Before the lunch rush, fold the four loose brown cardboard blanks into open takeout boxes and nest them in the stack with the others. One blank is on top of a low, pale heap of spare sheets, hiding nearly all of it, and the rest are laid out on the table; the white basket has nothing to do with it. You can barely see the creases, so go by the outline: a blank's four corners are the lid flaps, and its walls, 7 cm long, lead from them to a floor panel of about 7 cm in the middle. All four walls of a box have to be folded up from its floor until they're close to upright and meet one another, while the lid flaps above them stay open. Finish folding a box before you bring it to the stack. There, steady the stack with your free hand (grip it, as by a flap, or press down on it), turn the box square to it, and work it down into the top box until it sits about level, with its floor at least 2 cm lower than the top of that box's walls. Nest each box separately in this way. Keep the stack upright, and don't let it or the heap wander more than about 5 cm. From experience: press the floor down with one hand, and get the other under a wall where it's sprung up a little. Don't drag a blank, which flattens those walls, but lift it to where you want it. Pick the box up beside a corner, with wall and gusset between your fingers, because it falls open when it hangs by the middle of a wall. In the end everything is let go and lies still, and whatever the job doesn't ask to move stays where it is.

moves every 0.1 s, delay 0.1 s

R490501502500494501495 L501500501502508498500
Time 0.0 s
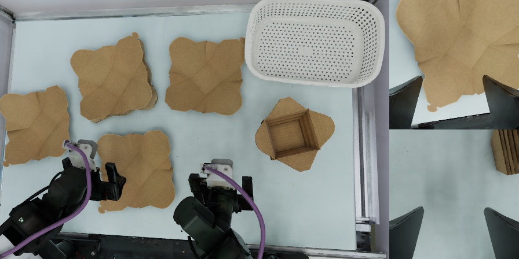C581 R496688236514569571599485495087 L415693239515586548599489489088

R481501504500487503495 L501501501504515497500
R465504505501475504486 L496504501508526495494
R452507506501466505489 L493502503513534492494
R442510504502458505481 L490500505516539490491
R435509504502453506488 L490499506518542489495
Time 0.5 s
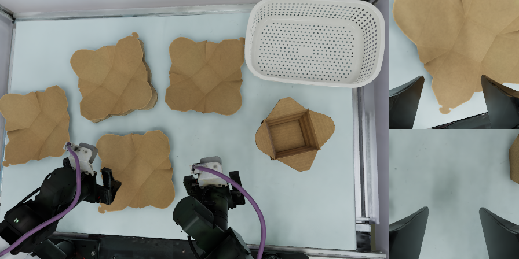C581 R487690237495570571598489518070 L409698237528585546594486469082

R431509503503450507481 L493500506519544489493
R430508502504449507489 L494501504519545490500
R430508502504449508482 L495501502520545490494
R432507501504449509489 L496500502520545490500
R433506501504449509481 L495500501520544489494
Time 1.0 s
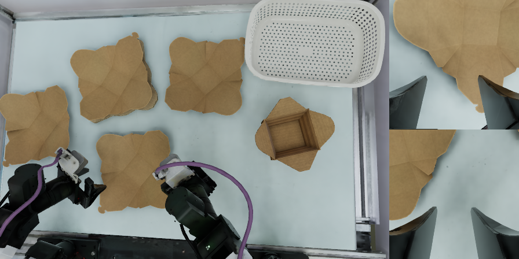C581 R468696237459571557578495562045 L401701237550576541576484437074

R432500502505449511488 L495502499519543489500
R432493506506451513481 L494504495517541490494
R433491508506453514489 L495501494516539489500
R444491507505462513490 L496496497517537489494
R454492506504469511500 L496492501517535488500
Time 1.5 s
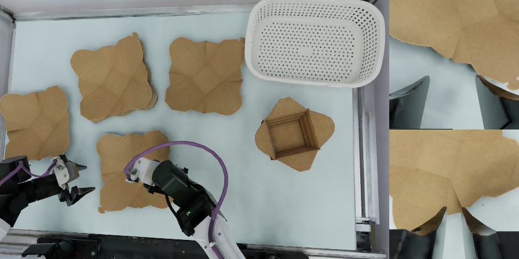C581 R446704239430568523532501595020 L393707236571567523541488409066

R469490503504479509500 L497491501516531488495
R479487503504486507500 L497492501514528488500
R487487502503491506500 L499491501511520489500
R490489502502494505500 L501490502508514490500
R492490501501496504500 L504488501506509491500
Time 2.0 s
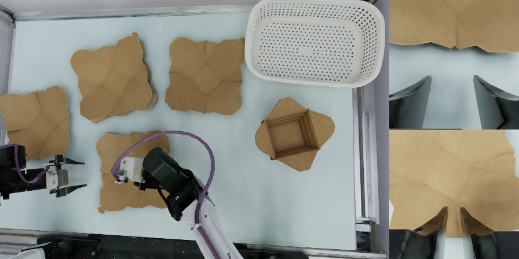C581 R441704240425565513517500598018 L389709237579561509514496401061

R493492502501496504500 L506487502504505492500
R493492502501497504500 L507487502503502492500
R494493502501497503500 L507488501502501493500
R496495501501498502500 L507488502501500493500
R497497501 L506489502500499493500
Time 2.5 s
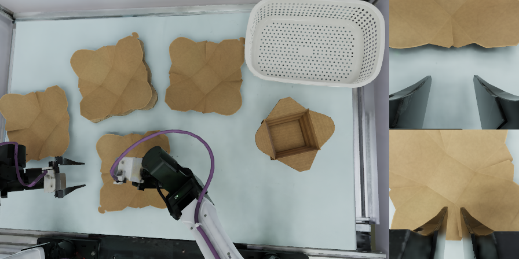C581 R439702240423563511514500599018 L389709237581559506507500400061

L506490502500499494500
L504493501500499495500
L503496500500499497500
hold
hold
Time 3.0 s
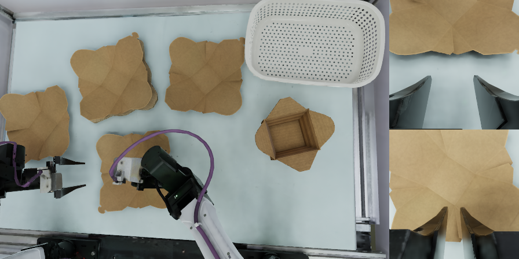C581 R439702240422562511514499599018 L390706238584554507508500400061

hold
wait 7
R494504502500501501500 L500504502
R488508504501502502500 L500507504501500501500
R477520504 L503512505
R470529503 L506517505501500499500
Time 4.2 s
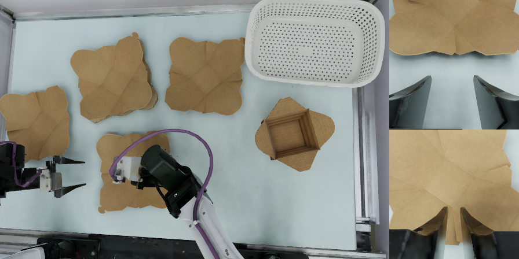C581 R438703241422561512514499599018 L390706239584554508508502400061

R467534499 L510522502
R469533496501501500500 L514525498499501496500
R478525498 L514521496498501496500
R484517501502502502500 L512516497498500496500
R491512501501502501500 L509509497499500497500
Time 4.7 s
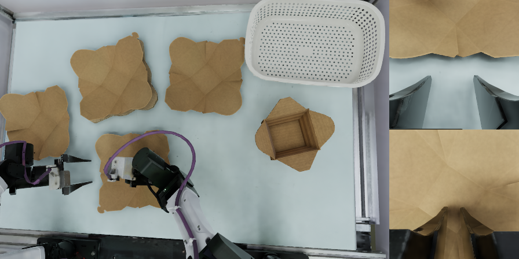C581 R428716241422561511513498599018 L392714240584553507508502400061

R497515498 L508505497499500497500
R500515495497502497500 L507503496498500497500
R503515493497502496500 L506503495498500497500
R504515491496502495500 L506503494497500497500
R505515491496501495500 L506503494498500498500
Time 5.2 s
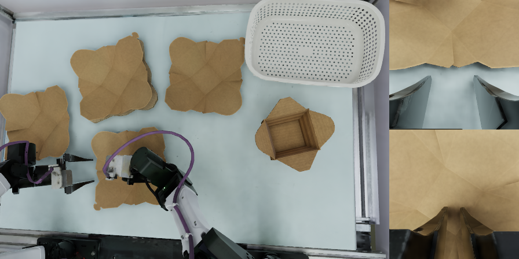C581 R425716243420558513514496599018 L393714240585552508508502400061

R506515491496501495500 L506503495498500498500
R506515491496501495500 L504501497
R506515491496501495500
R506515491497501495500
R506514491497501495500
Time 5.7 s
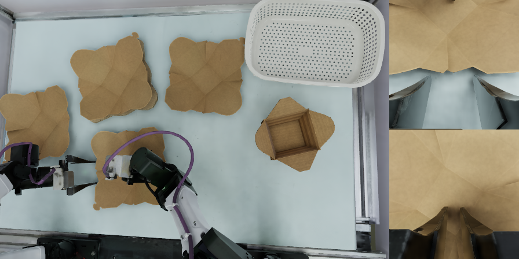C581 R425716243420558514514497599018 L394715239586551507508500400061

R507514492496501495500
R508514492496500495500
R508514492496500495500
R508514492496500495500
R508514492496500495500 L499501502
R508514492496500495500 L499502504
R508514492496500495500 L501502507501500497500
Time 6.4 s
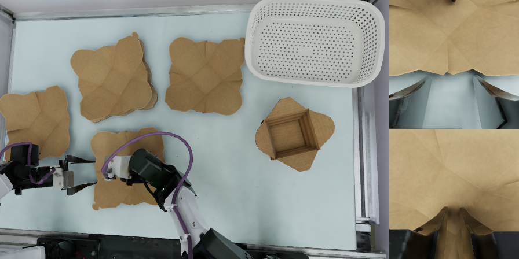C581 R425716243420558514515496599018 L394715239586551507508500400061

R508514492496500495500 L504502511502500495500
R508514492496500495500 L511498513504500490500
R508514492496500496500 L516495515505499487500
R508514492496500495500 L520492513505500487500
R508514492496500495500 L524490512504500487500
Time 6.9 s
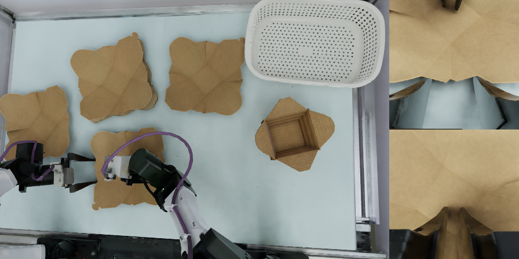C581 R425716243420558514515496599018 L397716240590542508509498400061

R508514492496500495500 L526485510503500489495
R508514492496500495500 L527482508502499490495
R508513491496500495500 L525479504501499492485
R508512491495500494500 L523474505502499494488
R504505492495500494500 L518473507504499496487
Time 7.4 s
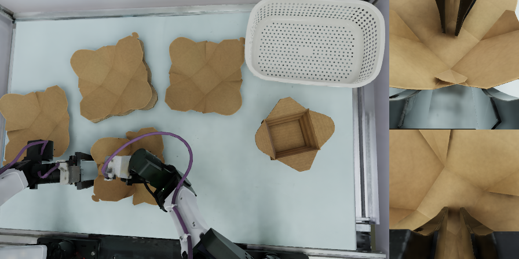C581 R425716243420558514515496599018 L407713241595532506508496400050

R501499492495500494500 L515477506504499497494
R503487494495499496500 L509484504503499498500
R506476495496497498500 L506489503503500498500
R522462499498497502510 L503491503503500498500
R536449502500496506510 L502493503504500499500
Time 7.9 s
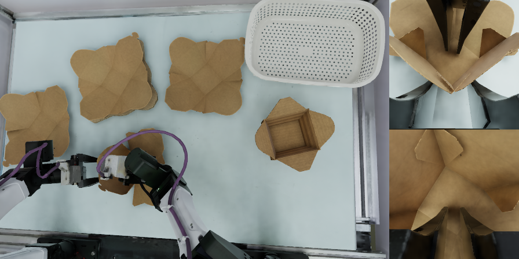C581 R425716241423563512515499599019 L411708242595529507509496400041

R551441506503495514522 L502493503504500499500
R559436515507495521515 L501494502504500499500
R562449515509495525527 L501494502504501500500
R560463513511494527517 L501494501504501500500
R545476509512494527516 L501496501
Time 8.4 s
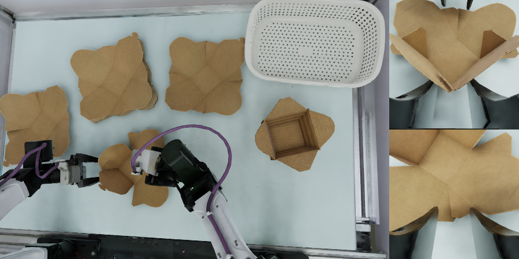C581 R448707243419557513519505598051 L411707242596528508509497400041

R532482509514494526500 L501497501
R511483507516493524506
R498486505517493522500
R492492503515493520505
R492495503513495518500
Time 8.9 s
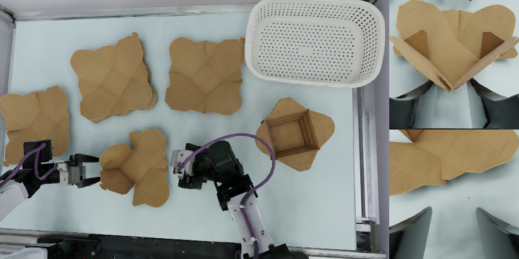C581 R461714242410540515519506598064 L412706242596528508508499400041

R491493505512496517500
R490493505511497515500
R494496501507498511500
R497500498503499508500
R501499497500500504500
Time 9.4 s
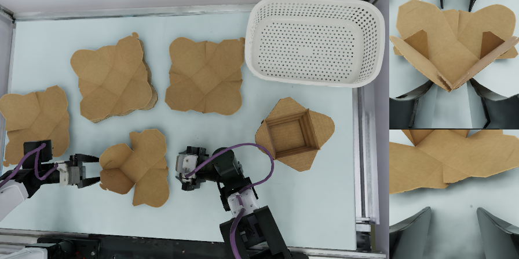C581 R458716243405526515515499599066 L412706242596528508508500400041

R502499497
R503499497
R504500497
R504500497
R504500497
R503500497
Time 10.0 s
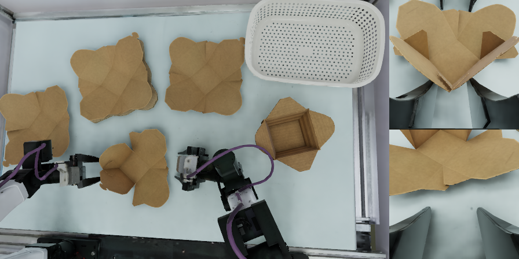C581 R458716243404524515515499599066 L412706242596528508508500400041

R503500498
R503500498
R502500499
R501500498
R501499498
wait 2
